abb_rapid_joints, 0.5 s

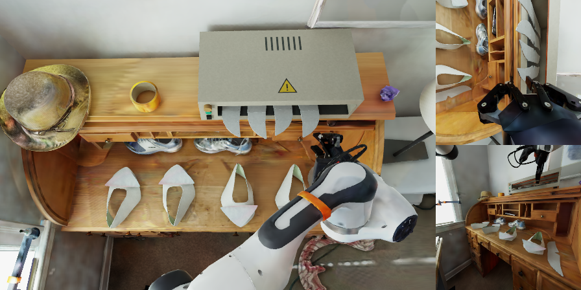R joints -12 26 -39 -80 73 105 8, 681 -363 613, 71 38 -59, 61 9 79, 41. Camera 335 -145 1435, 34 8 -94, 16 -99 -2
MoveAbsJ [-12.1,26.3,-39.4,-80.1,72.9,104.8,7.9], vmax, fine, tool0;
g_MoveTo 40.6;

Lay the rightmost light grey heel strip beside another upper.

MoveAbsJ [-11.9,24.3,-35.0,-90.8,91.4,111.2,-10.8], vmax, fine, tool0;
g_MoveTo 39.9;
